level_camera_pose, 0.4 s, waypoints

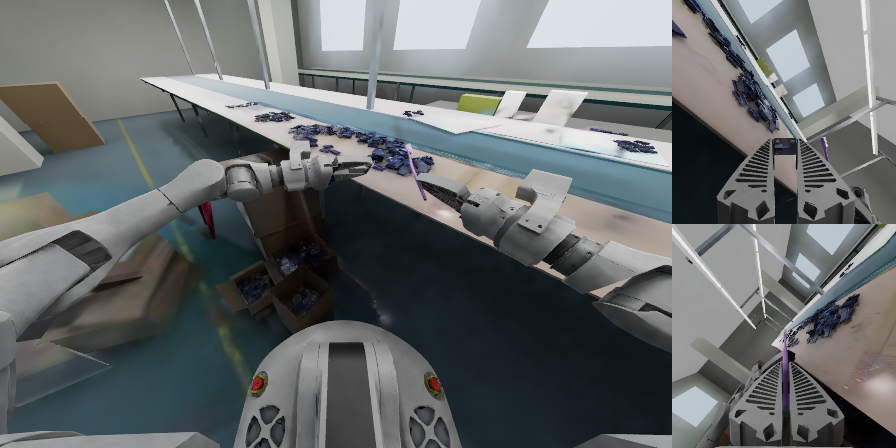R 197 218 392, -51 3 86, 55 78 30, 10. L 82 253 540, 94 6 35, 23 -86 -46, 41. Base. Camera 315, 0 66 75, 100 1 0
R549554348449503586555578530010 L520563385594506535523414454041 B500500500

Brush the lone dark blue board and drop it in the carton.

R557555345446512583566567534000 L510572380595515527528422444035
